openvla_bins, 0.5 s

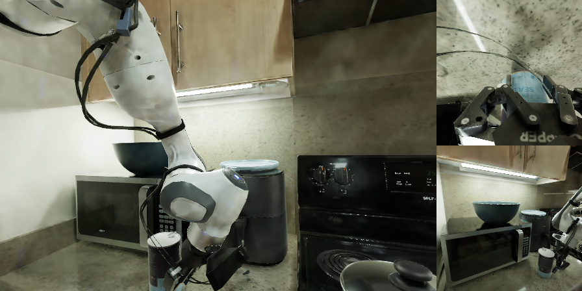R -106 364 546, -42 86 28, -54 1 -84, 57. Camera 391, -2 -100 -1

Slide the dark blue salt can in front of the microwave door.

80 129 145 129 128 127 163
